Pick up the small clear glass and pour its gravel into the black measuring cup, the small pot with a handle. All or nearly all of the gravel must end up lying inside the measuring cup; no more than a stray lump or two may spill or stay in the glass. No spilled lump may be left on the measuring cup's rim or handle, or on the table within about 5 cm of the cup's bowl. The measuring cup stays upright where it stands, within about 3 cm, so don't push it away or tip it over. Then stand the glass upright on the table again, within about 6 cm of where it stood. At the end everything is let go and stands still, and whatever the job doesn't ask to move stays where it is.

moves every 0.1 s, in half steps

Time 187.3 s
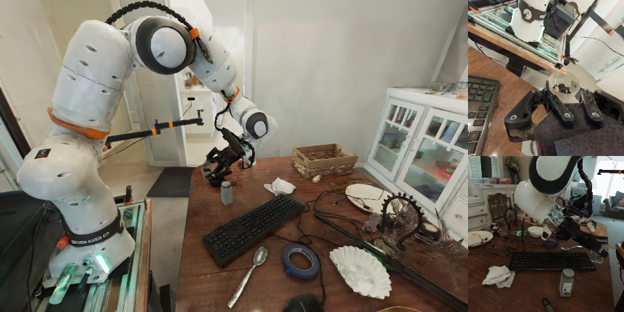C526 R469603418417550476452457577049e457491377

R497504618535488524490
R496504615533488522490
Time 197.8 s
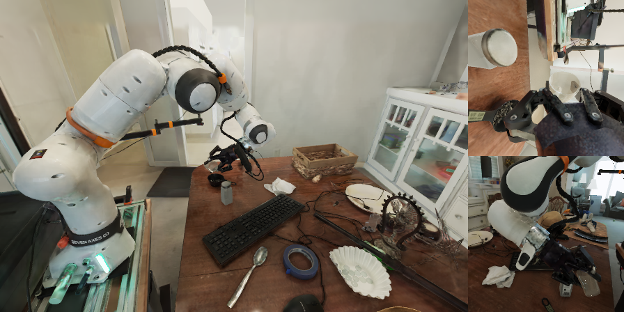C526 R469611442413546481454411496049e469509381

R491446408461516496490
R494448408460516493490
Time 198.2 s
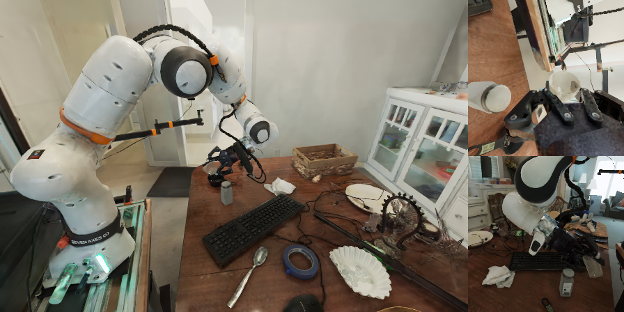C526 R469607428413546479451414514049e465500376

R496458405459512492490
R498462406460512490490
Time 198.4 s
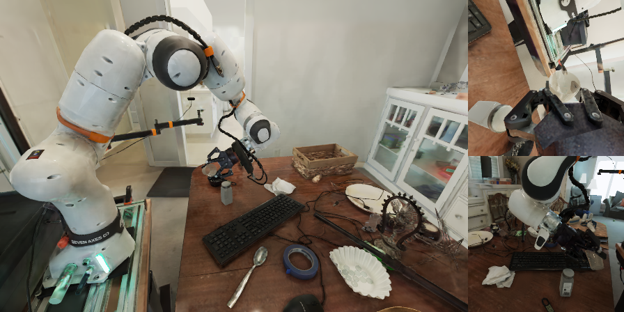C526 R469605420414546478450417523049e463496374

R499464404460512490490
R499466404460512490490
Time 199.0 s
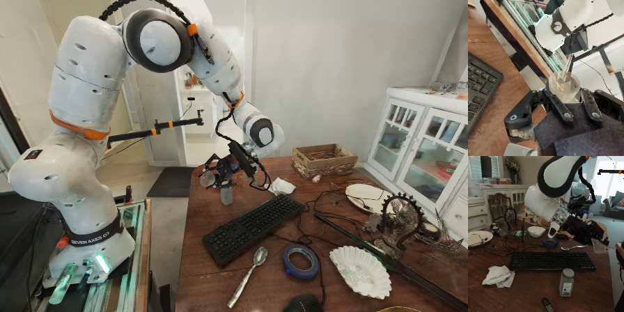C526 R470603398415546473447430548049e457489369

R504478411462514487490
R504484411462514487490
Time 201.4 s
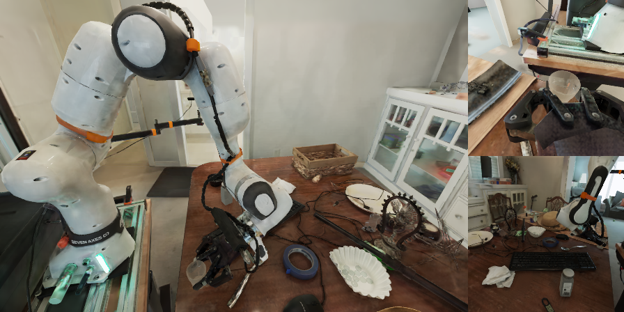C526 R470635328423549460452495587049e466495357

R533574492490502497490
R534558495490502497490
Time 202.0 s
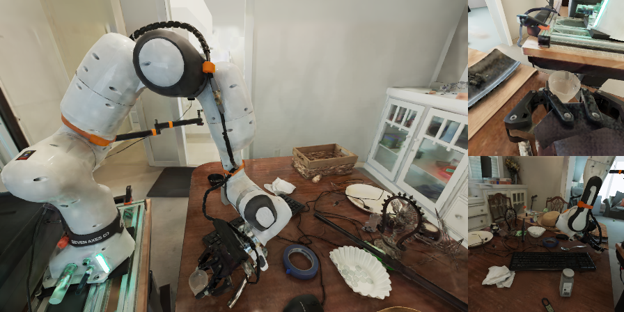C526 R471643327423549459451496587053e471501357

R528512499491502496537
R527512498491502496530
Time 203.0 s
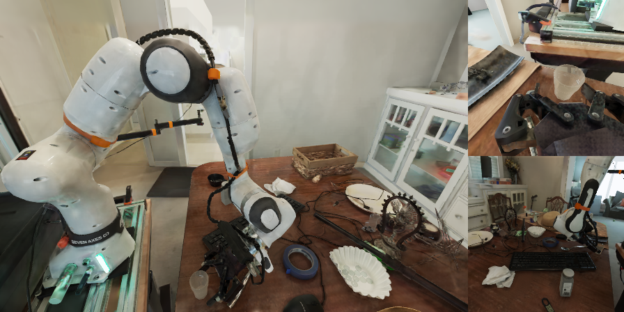C526 R475646327423549458452500588086e473504357

R496492502
R496494502
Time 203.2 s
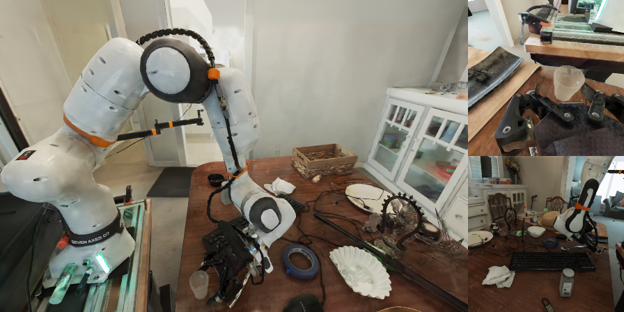C526 R475645327423548458452500588086e473504357

R519468514
R541444526
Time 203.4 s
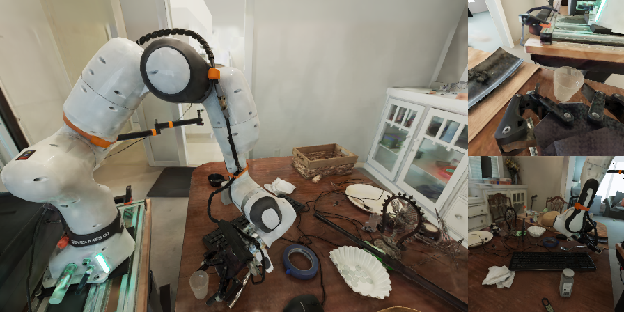C526 R475644327423548458452500588086e473504357

R564408538
R578380549
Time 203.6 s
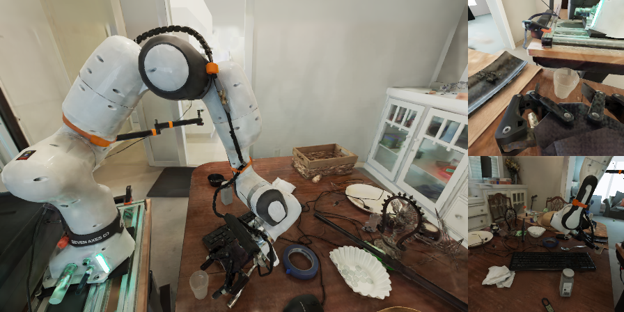C526 R480638328423547457452501588086e472502358

R557404540
R532440531507502498500
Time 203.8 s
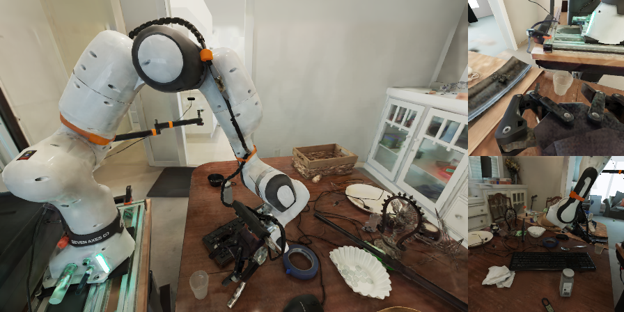C526 R486630331424547456451503587086e469499359

R506476519507502500500
R492498511508502503500
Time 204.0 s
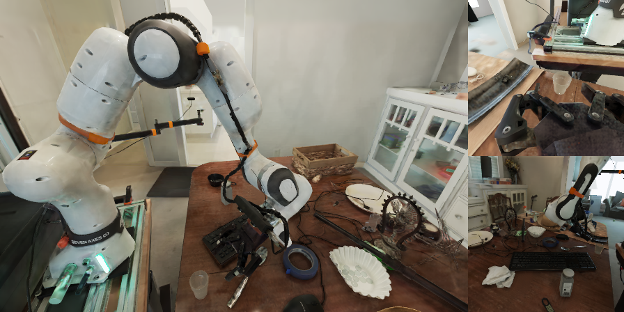C526 R487627332424548456451503587086e468498359

R487504510508502503500
R489506512508502503500
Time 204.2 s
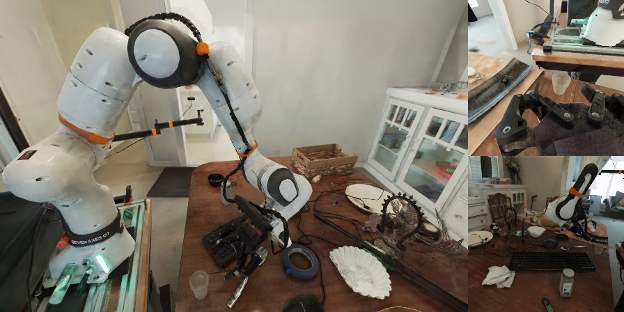C526 R487628332424548457452502588086e468498359

R491504508506502502500
R494504505
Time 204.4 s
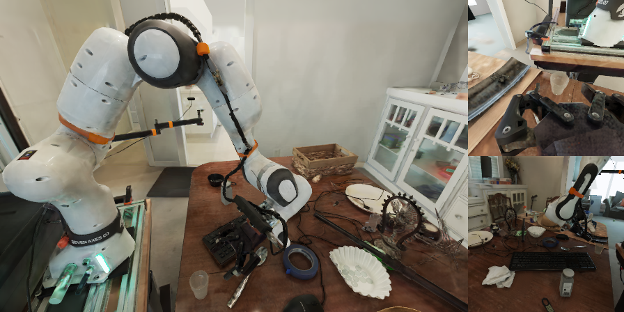C526 R486628333423548458452501588086e468498359

R496502502
hold
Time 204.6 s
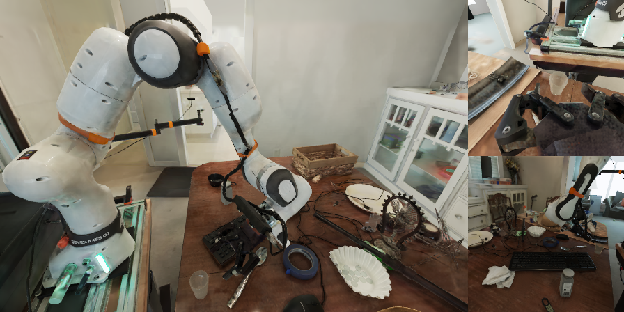C526 R486628333423548458452500588086e468498359

hold
hold
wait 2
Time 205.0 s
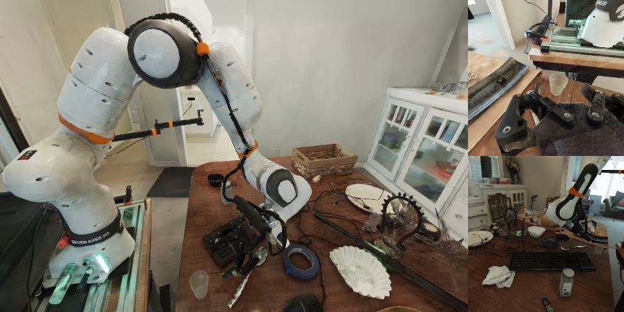C526 R486628333423548458453500588086e468498359

hold
hold
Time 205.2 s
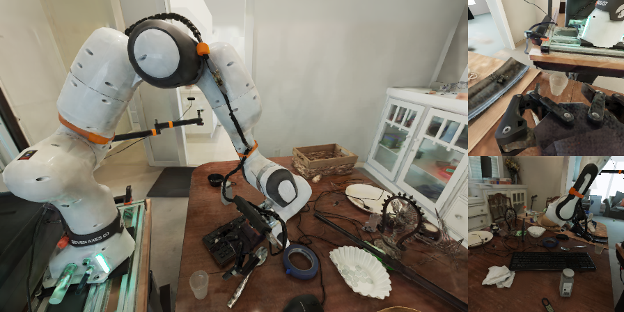C526 R486628333423548458452500588086e468498359

hold
hold
hold
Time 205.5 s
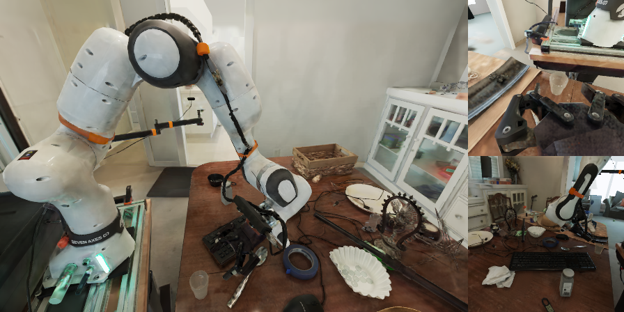C526 R486628333423548458452500588086e468498359

hold
hold
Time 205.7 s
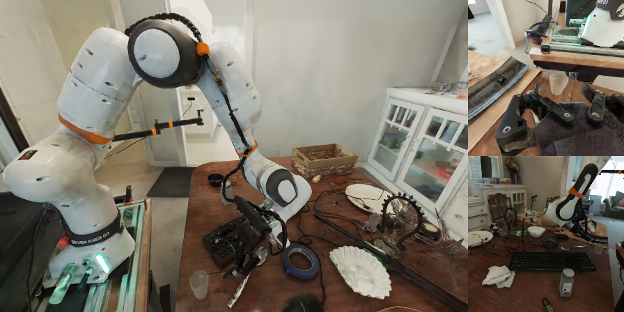C526 R486628333423548458452500588086e468498359

hold
hold
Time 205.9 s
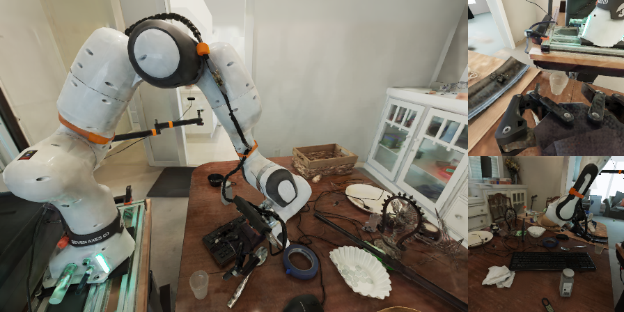C526 R486628333423548458452500588086e468498359

hold
hold
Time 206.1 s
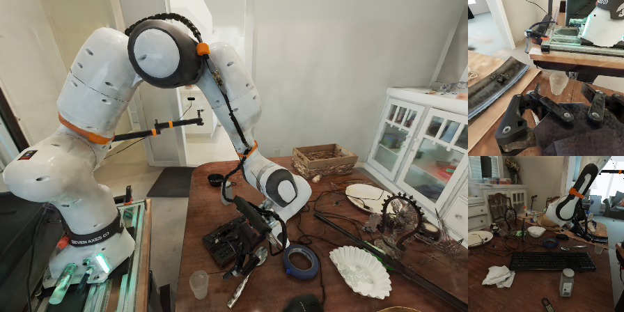C526 R486628333423548458452500588086e468498359

hold
hold
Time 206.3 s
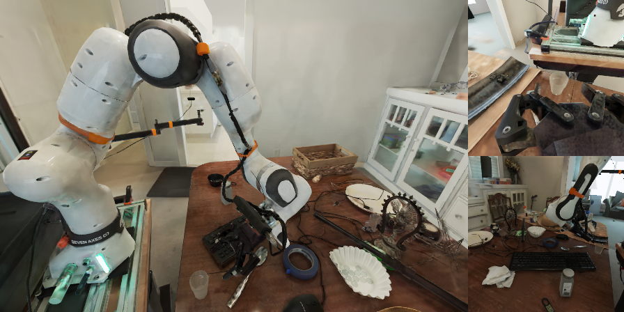C526 R486628333423548458452500588086e468498359

hold
hold
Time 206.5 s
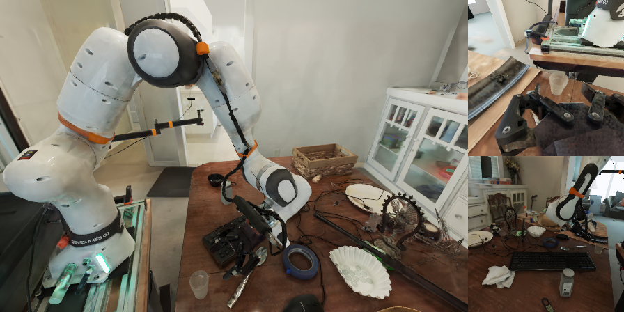C526 R486628333423548458452500588086e468498359

hold
hold
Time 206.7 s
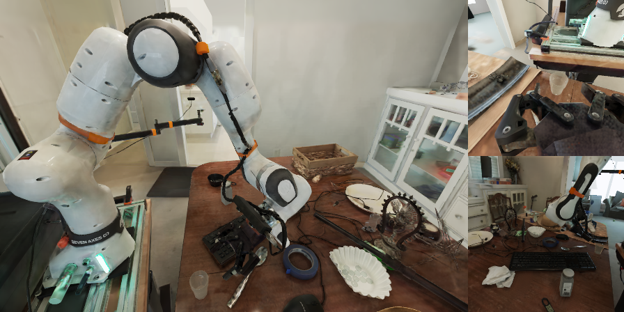C526 R486628333423548458452500588086e468497359

done
